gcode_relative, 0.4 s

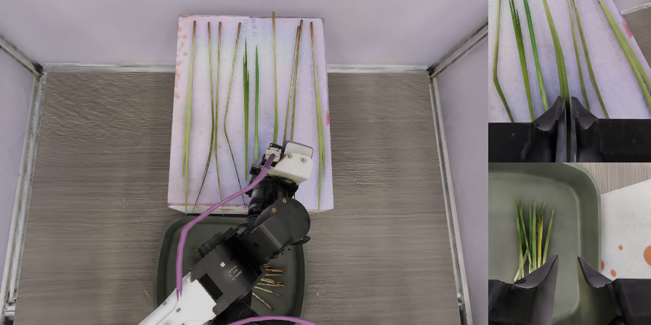R 198 38 162, 41 66 -63, 87 -7 49, 21. L 432 -71 268, 91 -22 -36, -26 -96 -8, 6. Camera 298 -5 851, 21 -2 -98, -1 -100 2

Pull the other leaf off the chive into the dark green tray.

T1 G91 G1 X0.0 Y0.0 Z0.0 A0.0 B0.0 C0.0 S21.6
T2 G91 G1 X3.0 Y-0.7 Z-1.7 A0.1 B0.7 C2.3 S2.3
